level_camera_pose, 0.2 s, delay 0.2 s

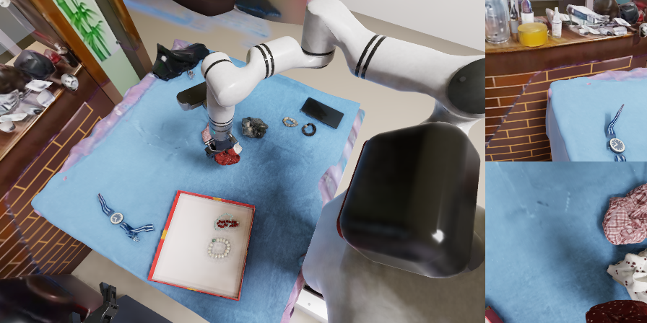R -66 621 296, -10 100 1, 81 7 58, 34. L -300 524 -84, -61 57 54, 66 -1 75, 64. Camera 756, 0 92 40, 100 0 0
R483655324490600501581507558034 L425631229439557554566499575064

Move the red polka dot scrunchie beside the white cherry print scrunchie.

R496656329491600500571507571027
